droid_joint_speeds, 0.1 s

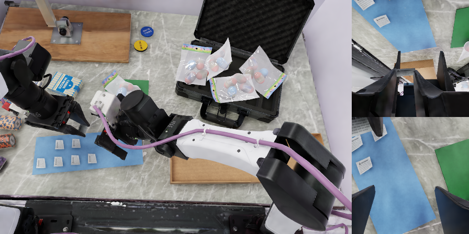R joints 55 108 63 7 -13 -10, 246 114 64, 24 76 -60, 95 -31 -1, 87. L joints -8 88 66 -70 16 -82, 235 191 119, -7 -28 -96, 96 -28 1, 25. Camera 13 4 707, 41 -9 -91, 0 -100 9

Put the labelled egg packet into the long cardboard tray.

[-0.31, -0.16, 0.65, -0.74, -0.01, 0.01, 0.00, 0.08, 0.05, 0.15, -0.17, 0.11, 0.21, 0.77]
